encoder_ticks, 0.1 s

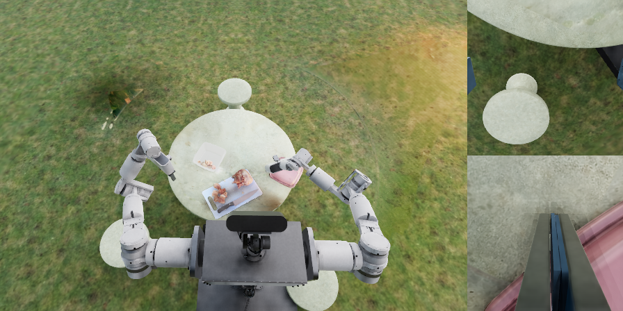R joints -36 78 28 -68 36 65 27, 580 -157 20, 48 19 -86, 37 -93 0, 0. L joints -142 -67 123 -106 -63 131 -15, 415 417 231, -5 -4 -100, -65 -76 6, 94. Camera -121 42 1355, 50 3 -87, 2 -100 -2
1639,2938,2370,1272,2462,2786,2359,0,428,1290,3449,842,1328,3543,1874,94

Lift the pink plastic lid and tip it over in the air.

1638,2922,2369,1253,2470,2798,2367,0,428,1290,3449,842,1328,3543,1874,94
